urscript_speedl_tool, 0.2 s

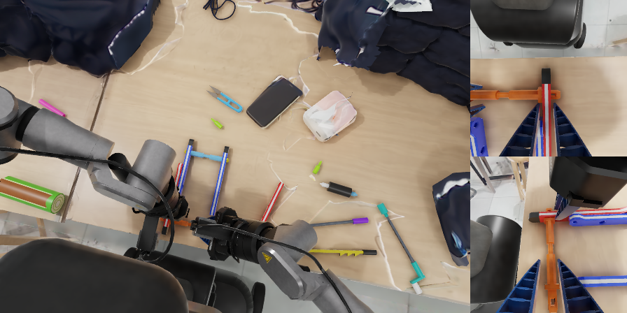R -85 883 11, -69 71 14, 21 1 98, 24. L -174 883 51, -4 98 -21, -98 0 20, 19. Camera 911, 0 98 22, 100 0 0

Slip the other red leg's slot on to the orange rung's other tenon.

speedl(in_tool([0.094, 0.006, -0.091, -0.01, 0.01, -0.03]), a=5) # right
rq_move(193) # right
speedl(in_tool([0.020, -0.004, -0.123, 0.02, -0.02, 0.01]), a=5) # left
rq_move(208) # left
